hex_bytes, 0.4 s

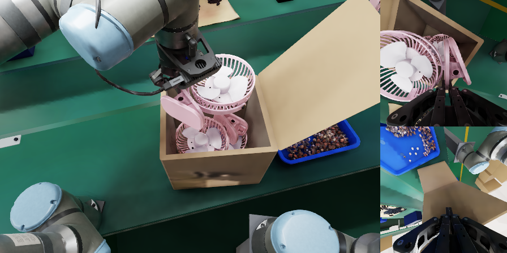R 349 341 414, -79 56 -25, 2 -39 -92, 1. L -55 428 378, -8 99 15, -85 1 -52, 9. Camera 761, -6 85 52, 100 7 0

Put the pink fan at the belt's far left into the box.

800800800800800800FEC87E7E081C7E8823809FFF
